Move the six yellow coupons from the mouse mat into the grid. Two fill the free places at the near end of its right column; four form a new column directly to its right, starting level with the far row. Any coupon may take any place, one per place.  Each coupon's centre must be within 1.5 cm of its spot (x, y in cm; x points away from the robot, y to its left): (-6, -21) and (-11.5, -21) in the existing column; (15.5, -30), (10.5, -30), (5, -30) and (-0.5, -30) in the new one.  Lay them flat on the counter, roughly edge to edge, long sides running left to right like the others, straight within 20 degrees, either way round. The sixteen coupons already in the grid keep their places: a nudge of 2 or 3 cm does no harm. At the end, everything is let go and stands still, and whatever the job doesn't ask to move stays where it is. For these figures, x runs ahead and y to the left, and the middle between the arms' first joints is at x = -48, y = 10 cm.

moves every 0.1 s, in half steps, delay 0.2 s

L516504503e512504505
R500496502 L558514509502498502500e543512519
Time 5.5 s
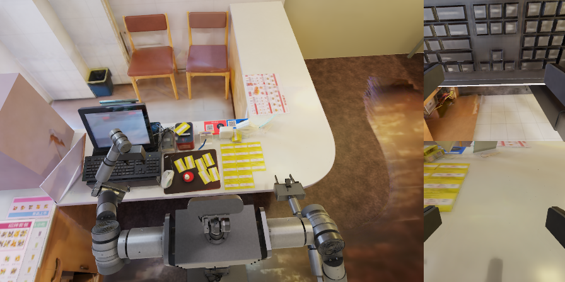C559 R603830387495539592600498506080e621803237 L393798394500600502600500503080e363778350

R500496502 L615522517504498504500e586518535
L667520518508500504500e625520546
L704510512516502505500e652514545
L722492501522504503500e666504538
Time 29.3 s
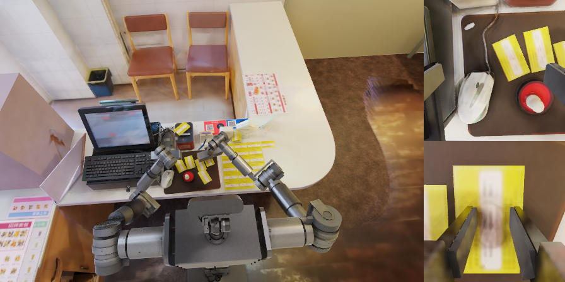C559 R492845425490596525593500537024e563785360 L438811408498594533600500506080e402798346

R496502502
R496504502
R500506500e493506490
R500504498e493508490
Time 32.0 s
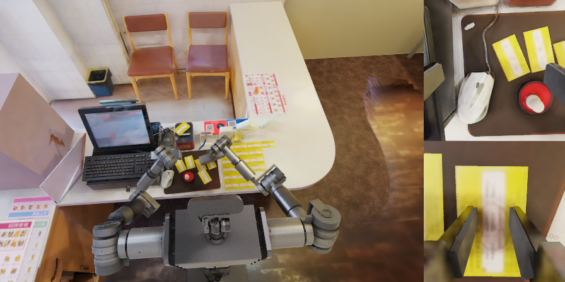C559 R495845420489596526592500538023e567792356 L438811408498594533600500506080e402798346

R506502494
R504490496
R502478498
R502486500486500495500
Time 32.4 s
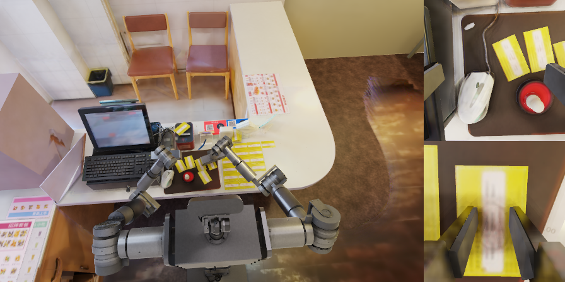C559 R496845418489596526592500538023e567792356 L438811408498594533600500506080e402798346

R502496500471500488500
R500494502467500486539
R496492500469500486539
R496494502482500493519
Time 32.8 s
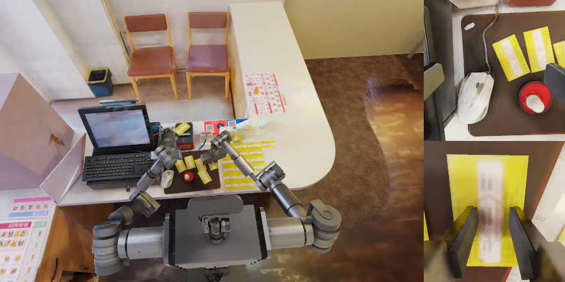C559 R499846417497600507593500537043e562783360 L438811408498594533600500506080e402798346

R496492504
R500498500
hold
hold
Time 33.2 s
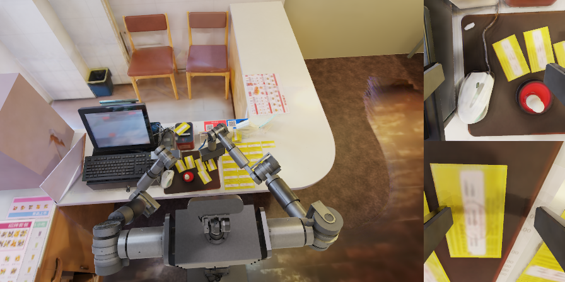C559 R499844418501600500593499538062e556774364 L438811408498594533600500506080e402798346

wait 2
R498500500504502500500e502508496
R492500500508502502500e509522490
R486502493512502505500e515538485
R485502489518502507500e521550479
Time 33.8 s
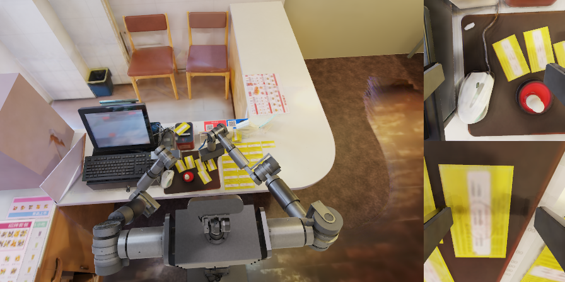C559 R497843418499600502593500537062e557775363 L438811408498594533600500506080e402798346

R489502487516502507500e521548477
R495504488510502505500e513530485
R498502494e506512492
hold
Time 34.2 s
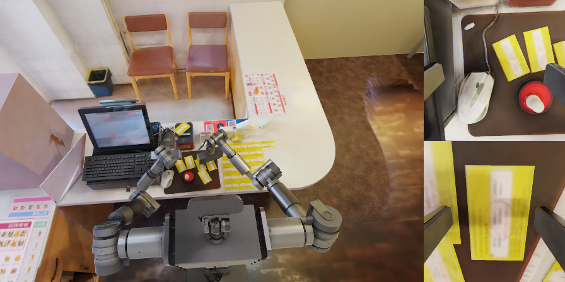C559 R494843416494599513593501536062e560783359 L438811408498594533600500506080e402798346

hold
hold
hold
hold
hold
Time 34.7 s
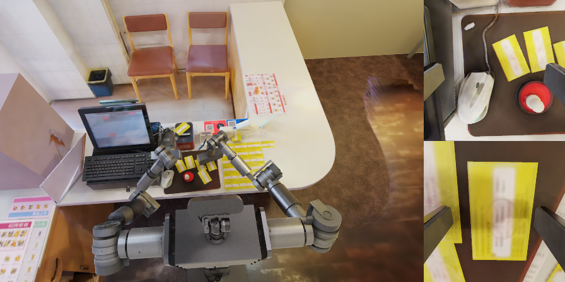C559 R494843415494599513593501536062e560784359 L438811408498594533600500506080e402798346

R500502500496500498500
R502504500494500498500
R502502500494500498500
R502502500492500498500
R502502500492500498500
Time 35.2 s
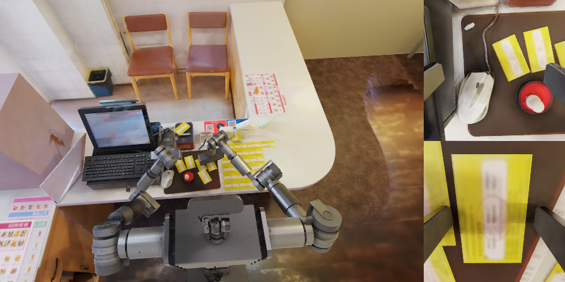C559 R496845415497599510594500535062e560783359 L438811408498594533600500506080e402798346

R502502502494502496500
R502502502494502496500
R502504500492500498500
R502504500492500498500
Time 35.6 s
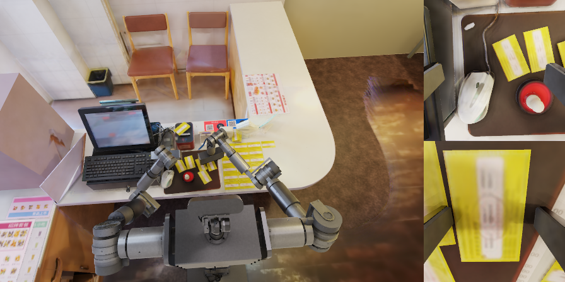C559 R496846415499600505594499534062e558780361 L438811408498594533600500506080e402798346

R502502500492500498500
R502502500
R502504500
R500506498
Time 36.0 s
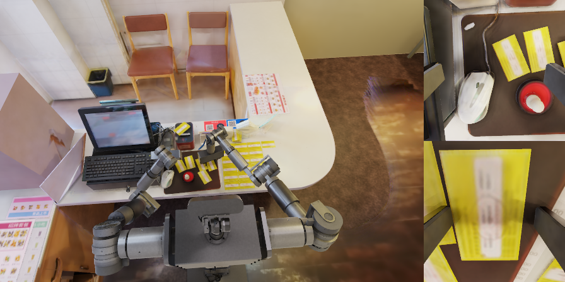C559 R497846416500600500594500534062e556776362 L438811408498594533600500506080e402798346

R500506498
R500506500
R500506500e489500491
R500500500
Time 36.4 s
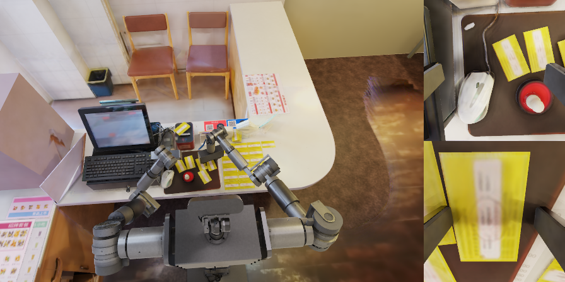C559 R497846416499600501594500535062e555776362 L438811408498594533600500506080e402798346

R500500500500500500500
R504502504
hold
hold
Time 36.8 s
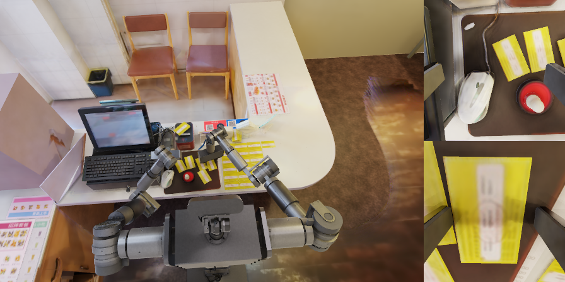C559 R496846417500600502594500535062e554776361 L438811408498594533600500506080e402798346

R500504498
R500504498500500500483
R500502498500500500483
R502502498498500500494
hold
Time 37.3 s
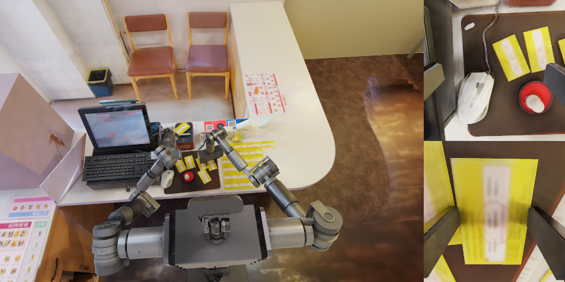C559 R496846417499600502594500535048e554776361 L438811408498594533600500506080e402798346

hold
hold
R500476500
R500452500
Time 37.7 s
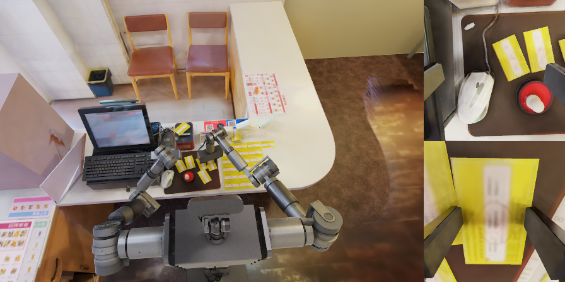C559 R496846417499600502594500535047e554776361 L438811408498594533600500506080e402798346

R500442502
R498442502
R498466504
R500490504
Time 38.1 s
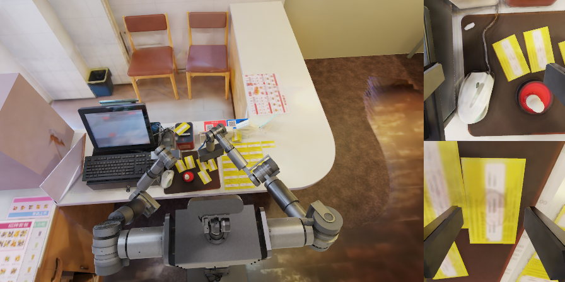C559 R497837415501600501594499535046e554774362 L438811408498594533600500506080e402798346

hold
hold
R500500498500500500516
R500500498500500500516
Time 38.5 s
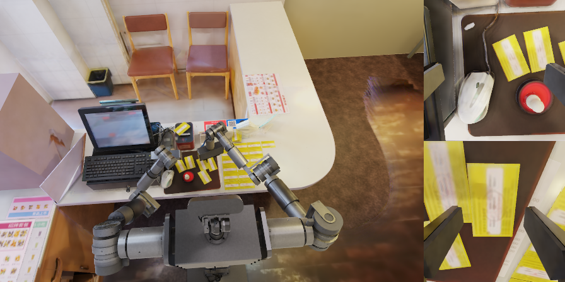C559 R496835416500600501594499535046e554773363 L438811408498594533600500506080e402798346

hold
hold
hold
hold
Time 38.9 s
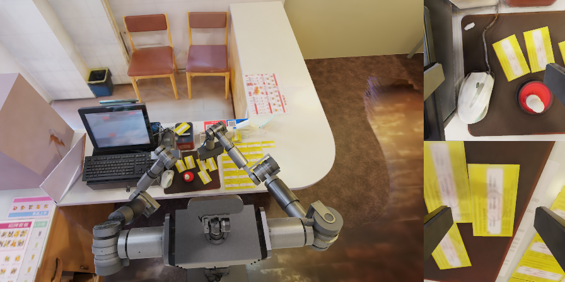C559 R496835416500600501594499535062e555774362 L438811408498594533600500506080e402798346

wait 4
R500520506508500502500e509524490
R497556510520502507500e528570472
R500564500520502507500e534578464
R504538492508500502500e519544479
R502512494
hold
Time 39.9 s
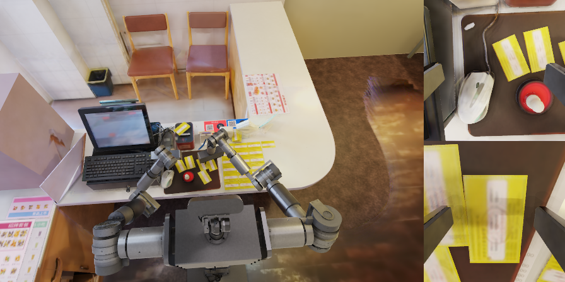C559 R495843417496599512594500534062e558783359 L438811408498594533600500506080e402798346

hold
hold
R502502502500500500460
R502504504500500500460
R502504504500502500481
